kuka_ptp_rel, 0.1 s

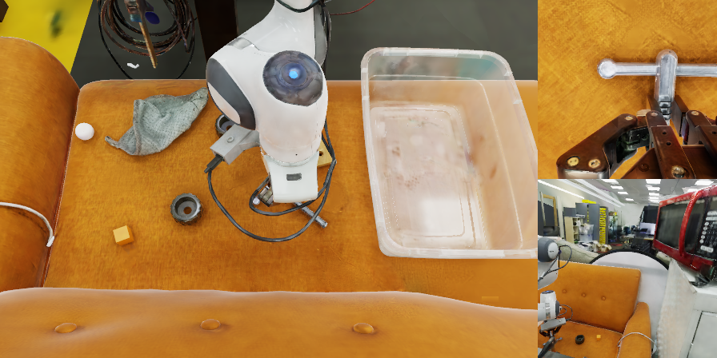R joints 6 82 4 -97 -36 175 -7, 462 136 12, -5 1 -100, -74 67 5, 17. Camera 772 103 674, -46 0 -89, 1 100 0

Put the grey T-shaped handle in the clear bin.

PTP_REL {A1 0.17, A2 -2.58, A3 -0.09, A4 -2.90, A5 0.00, A6 0.33, A7 0.49}
GRIP(0.0)
